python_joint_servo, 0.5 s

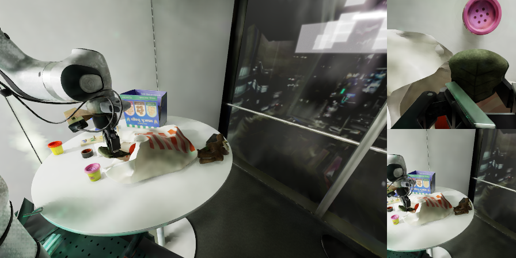R joints 6 -18 18 -161 9 145 39, 139 -337 95, 2 -1 -100, 92 -39 2, 52. Camera -321 -34 426, 34 -83 -43, -92 -39 4
arm.servo_j([0.103, -0.309, 0.318, -2.819, 0.155, 2.526, 0.676])
arm.gripper.move(0.052)

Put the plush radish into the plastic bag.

arm.servo_j([-0.024, -0.169, 0.382, -2.850, -0.158, 2.838, 0.747])
arm.gripper.move(0.012)
